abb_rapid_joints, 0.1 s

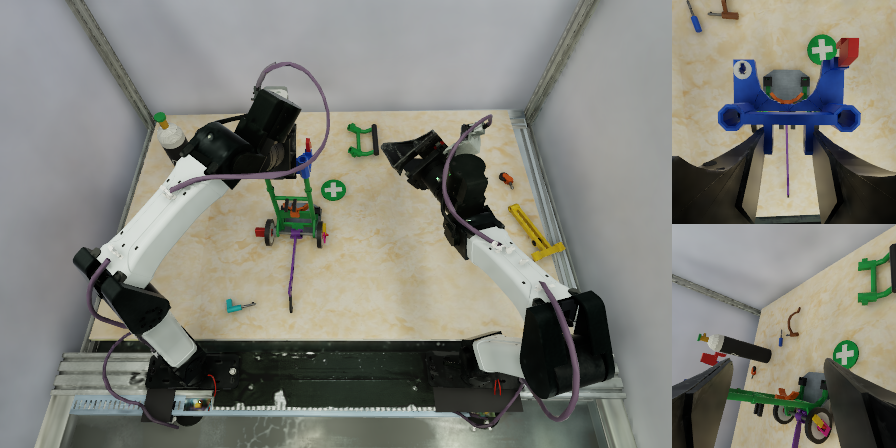R joints 16 72 44 23 -9 54, 396 -147 265, 91 41 -9, 16 -55 -82, 76. L joints -40 96 110 -65 -25 -29, 345 94 297, 71 -5 -70, -5 -100 2, 38. Camera -158 -46 946, 49 4 -87, 1 -100 -4
T_ROB_R: MoveAbsJ [16.0,72.4,44.2,23.2,-9.1,53.9], vmax, fine, tool0;
T_ROB_R: g_MoveTo 75.5;
T_ROB_L: MoveAbsJ [-40.4,95.8,110.5,-65.1,-25.1,-28.6], vmax, fine, tool0;
T_ROB_L: g_MoveTo 38.0;

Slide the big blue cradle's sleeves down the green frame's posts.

T_ROB_R: g_MoveTo 75.7;
T_ROB_L: MoveAbsJ [-40.6,94.6,106.2,-62.1,-25.8,-28.9], vmax, fine, tool0;
T_ROB_L: g_MoveTo 25.0;
